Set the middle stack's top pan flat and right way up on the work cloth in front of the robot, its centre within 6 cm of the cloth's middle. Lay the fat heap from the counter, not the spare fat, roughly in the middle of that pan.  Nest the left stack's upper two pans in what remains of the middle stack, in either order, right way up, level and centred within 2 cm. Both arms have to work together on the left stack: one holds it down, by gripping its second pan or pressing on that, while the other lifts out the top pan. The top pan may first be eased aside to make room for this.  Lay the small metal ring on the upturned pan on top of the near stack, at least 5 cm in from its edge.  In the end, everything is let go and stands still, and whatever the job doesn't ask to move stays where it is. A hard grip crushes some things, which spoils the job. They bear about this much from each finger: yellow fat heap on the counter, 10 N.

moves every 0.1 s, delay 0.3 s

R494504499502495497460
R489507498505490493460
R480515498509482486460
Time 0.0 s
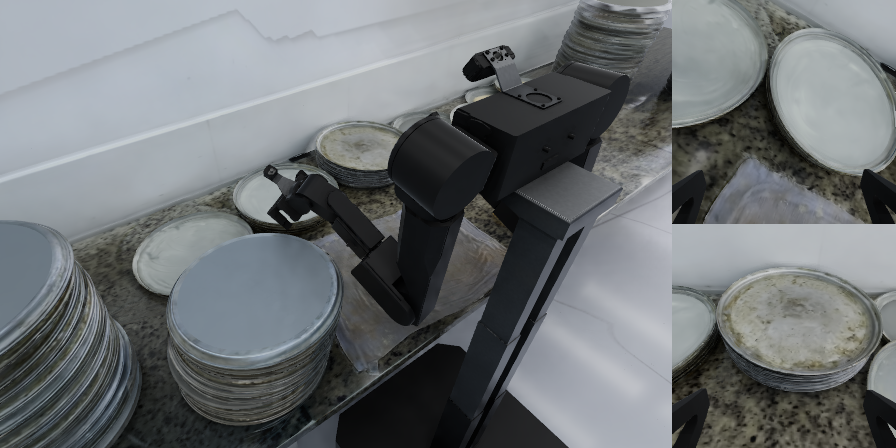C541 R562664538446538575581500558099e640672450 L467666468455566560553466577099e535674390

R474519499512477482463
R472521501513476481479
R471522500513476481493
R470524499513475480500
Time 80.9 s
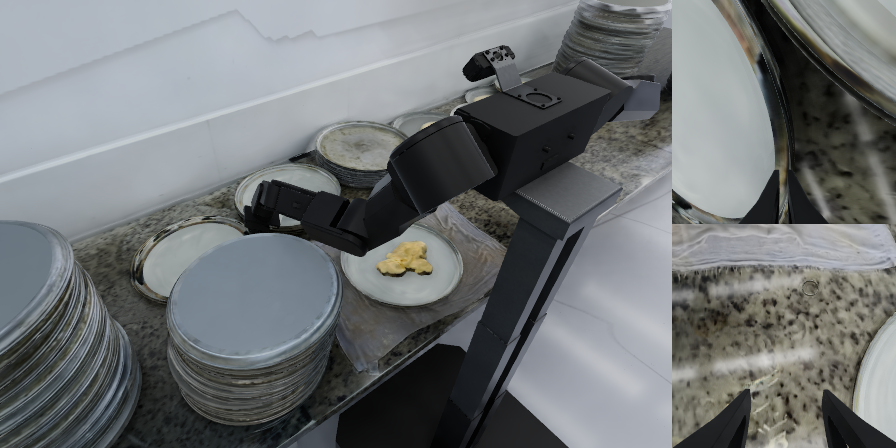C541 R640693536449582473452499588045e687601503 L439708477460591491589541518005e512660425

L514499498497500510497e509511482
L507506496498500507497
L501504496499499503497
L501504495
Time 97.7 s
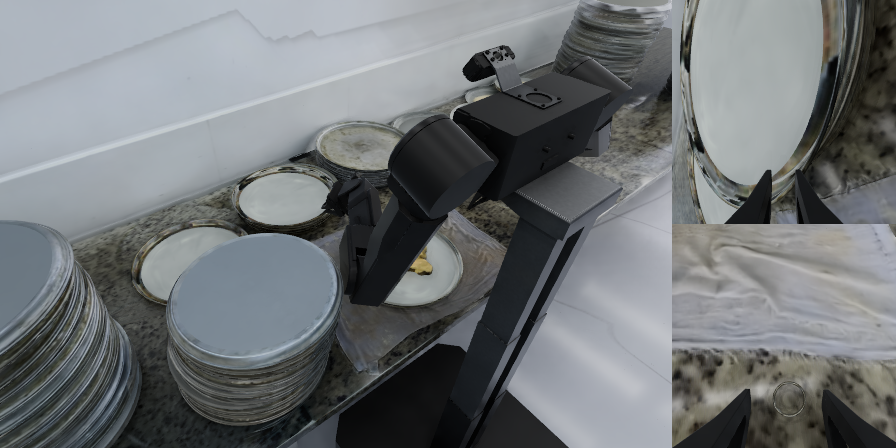C541 R609716528441574468452499588045e671627504 L492699503438567541569572488015e510667404

R499507501
R500500500
R500500500500500500500
R500500500
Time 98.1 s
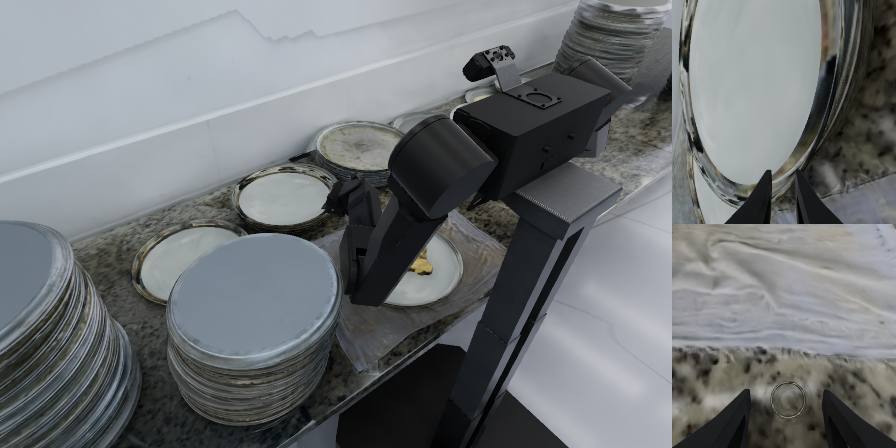C541 R609717529440573467452500588046e669628505 L492699502438567541569572488015e510667404

hold
R500500500500500500463
R500500500500500500463
R501500499500500500478
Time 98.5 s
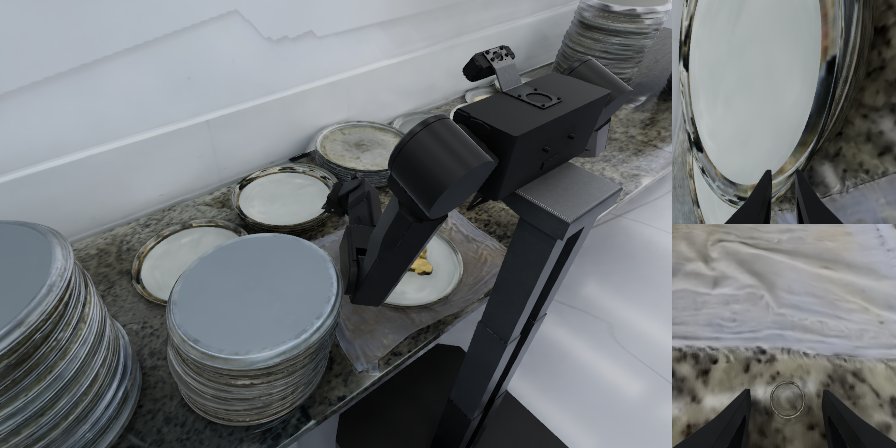C541 R609717529441573467452500588045e669628505 L492699502438567541569572488015e510667404

R501500499500500500489
R501500499500500500489
R501500499500500500489
hold
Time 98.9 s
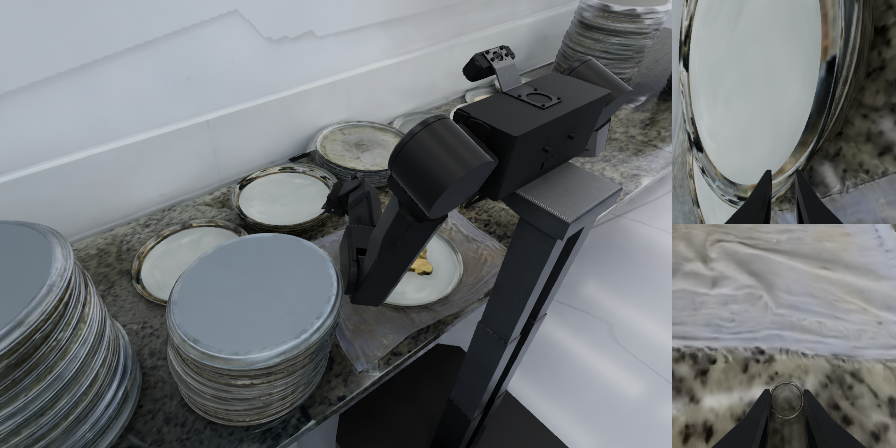C541 R608717529440573468452500588021e669628505 L492699502438567541569572488015e510667404

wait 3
L496498500e500500501
L485494500498498500500e501500503
L469488499497494500500e503499506
L457481498497491499500e505499510
L450477495497489498500e507499514
L445473492497488497500e507497518
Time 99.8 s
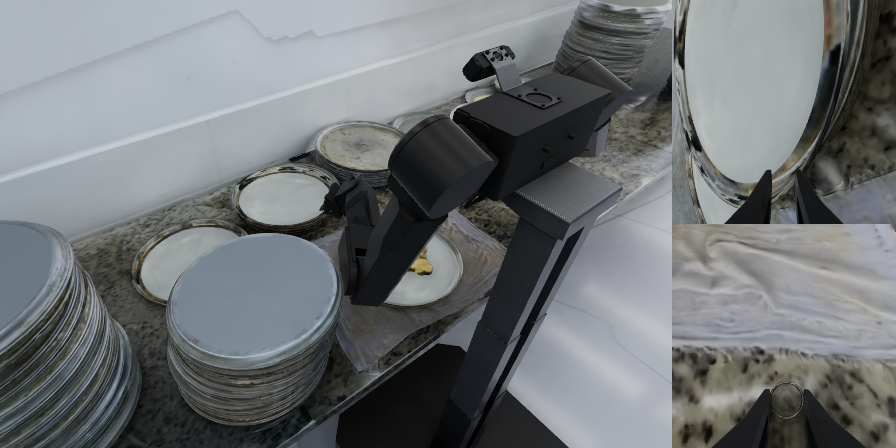C541 R608717529440573468452499588021e669628505 L488699501438569538570570486015e510667404

L446476486496488495500e508497520
L452483479495488493500e510497520
L462491475495489492500e511497519
L471495476496490491500e511497519
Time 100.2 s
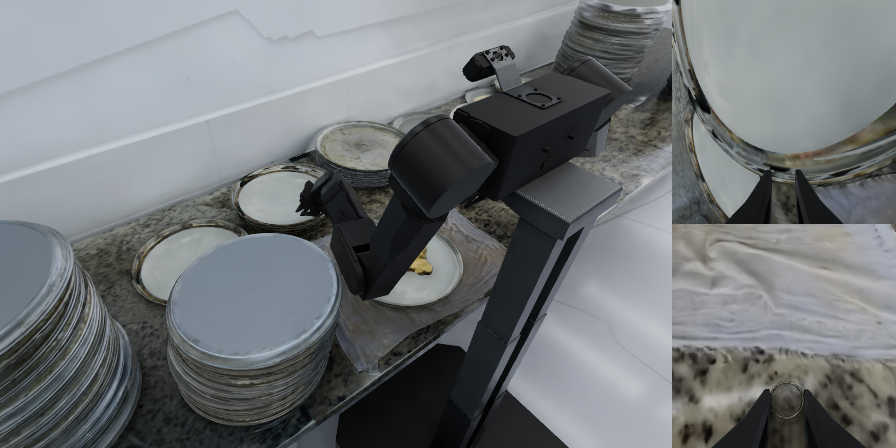C541 R608717529440574468452499588021e669628505 L470696494438575522575565488015e514668407

L480498479496492491500e510497518
L487497485498494493500e507496516
L492495494500496496500e504497512
L496494501e502497509
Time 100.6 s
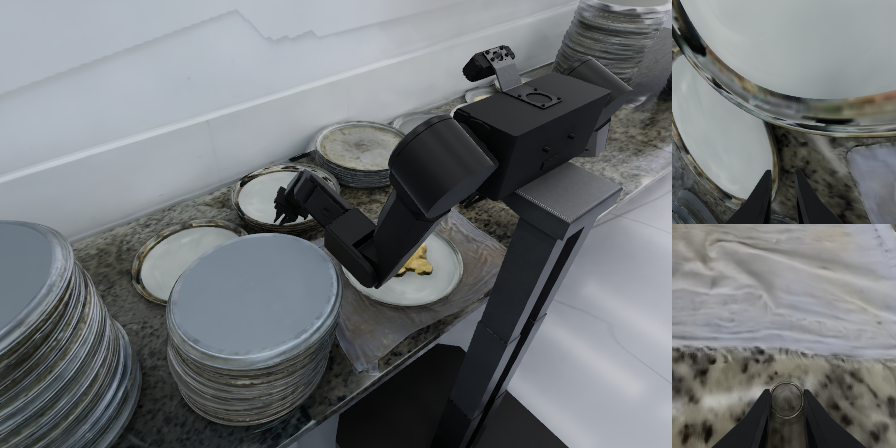C541 R608717529440574468452499588021e669628505 L457696481446584506584554491015e518668411

L497491507
L498490509
L497490508
L497491507
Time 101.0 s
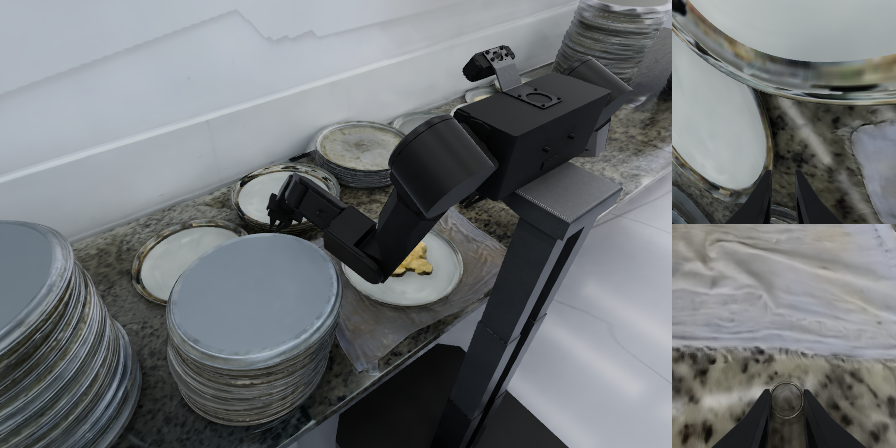C541 R608717529440574468452499588021e669628505 L455698477451587502587549494015e520668413

L497491507
L498493506
L499497503
hold
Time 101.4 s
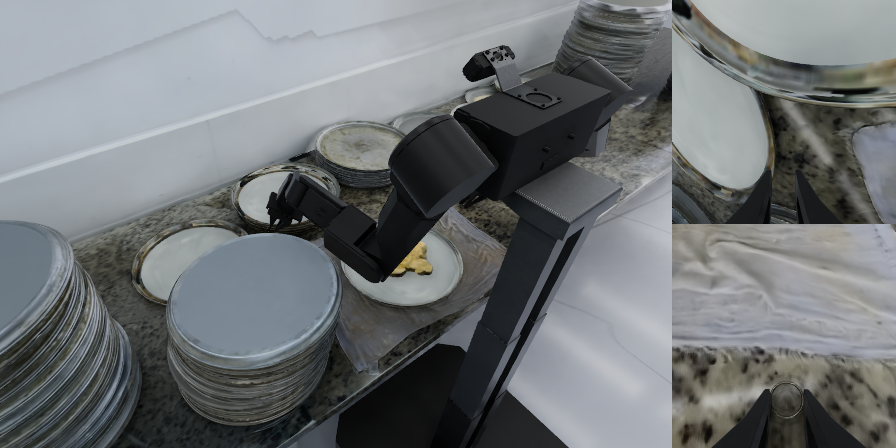C541 R608717529440574468452499588021e669628505 L454697477451587502587549494015e520667414

hold
L493506505500500500485
L487512509500500500485
L486519509
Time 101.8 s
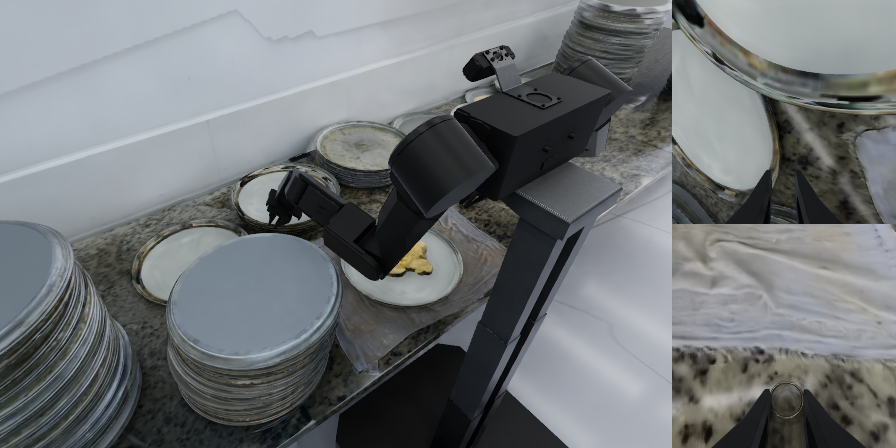C541 R608717529440574468452499588021e669628505 L454695479450587503587550495015e519667415

L486523505
L492520503497501500500e480496495
L498514507497502499500e484496497
L500507509
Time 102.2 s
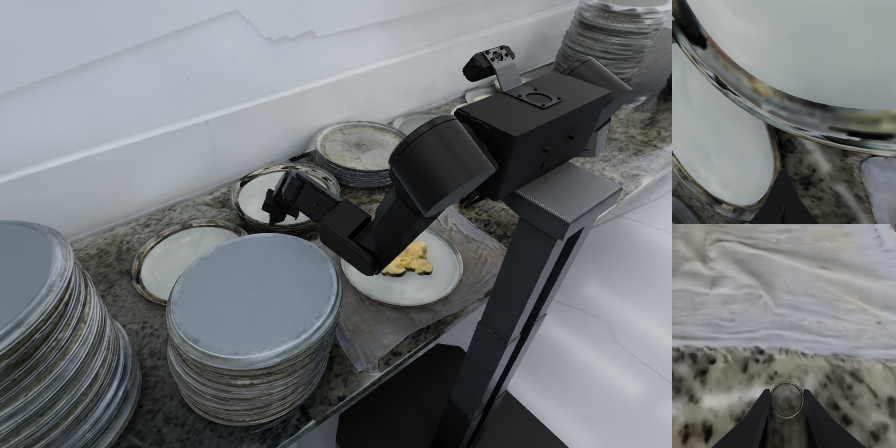C541 R608717529440574468452499588021e669628505 L451699483451587505587549497000e517665417

L501503510
L502502511
L502502511
L502502510
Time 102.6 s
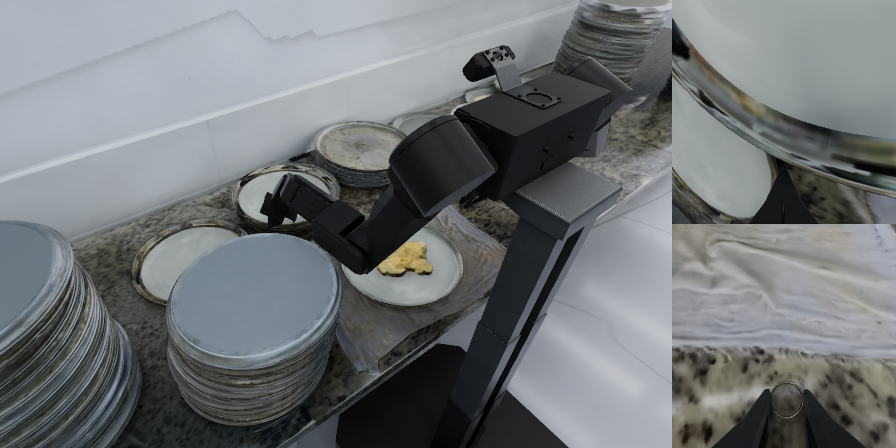C541 R608717529440574468452499588021e669628505 L450703486451587503587549495000e512664417

L505502512e491495503
L506503509e492497500
L502504504
L498497495
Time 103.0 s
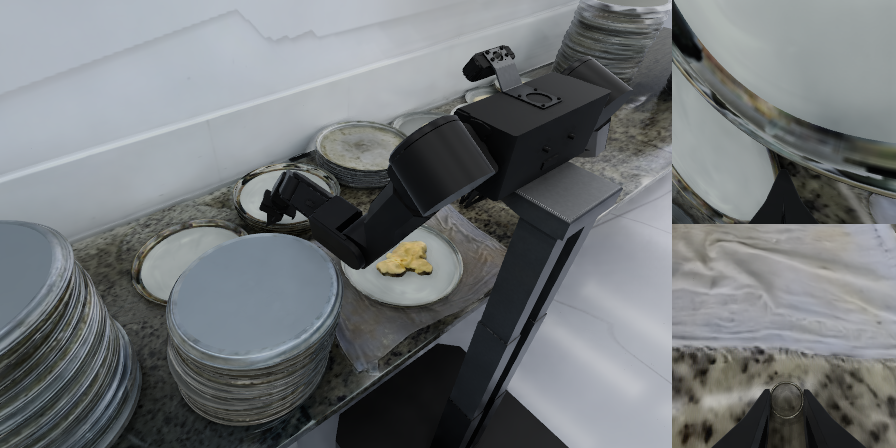C541 R608717529440573468452499588021e669628505 L449703489451587502587549496000e510662420

L496490491
L495480492
L494474492
L495483495
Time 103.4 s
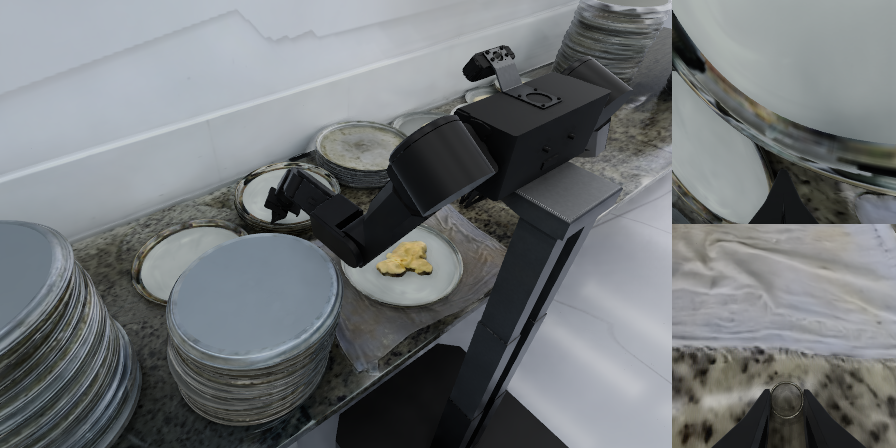C541 R608717529440573468452499588021e669628505 L452703491452587502587548493000e510661420

L497493498
L499500498
L499500498
L499500498
